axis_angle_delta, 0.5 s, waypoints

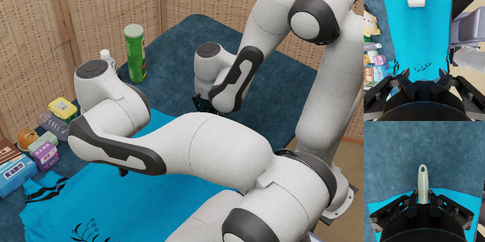R 367 -202 53, 0 -7 -100, -100 -1 0, 26. L 322 243 295, -2 0 -100, -100 1 2, 85. Camera -307 655 1317, 44 -47 -76, -73 -68 0

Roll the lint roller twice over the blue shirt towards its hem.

right position: -0.4 -9.9 -0.6; rotation: 0.13 -0.13 0.98 1.4; gripper: 0.0
